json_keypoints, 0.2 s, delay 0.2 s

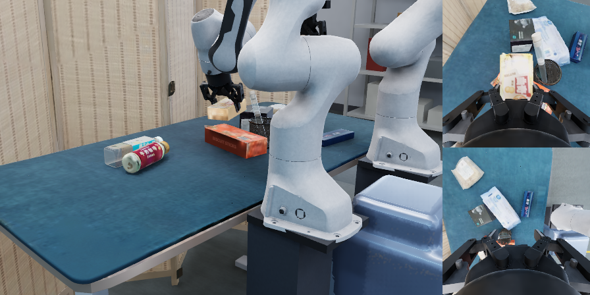R 322 -250 300, -3 -2 -100, -100 -2 3, 85. L 468 -40 130, 12 -44 -89, -94 -33 3, 65. Camera -563 1081 481, 65 -69 -30, -73 -69 0
{"right": {"points": [326.0, -247.1, 419.7, 374.7, -249.0, 298.1, 269.8, -251.0, 301.5]}, "left": {"points": [453.1, 12.6, 236.8, 427.9, -53.8, 131.2, 507.8, -26.2, 128.7]}}

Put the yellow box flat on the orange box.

{"left": {"points": [465.9, 3.5, 202.8, 464.2, -54.2, 95.2, 505.7, -38.4, 95.3]}}
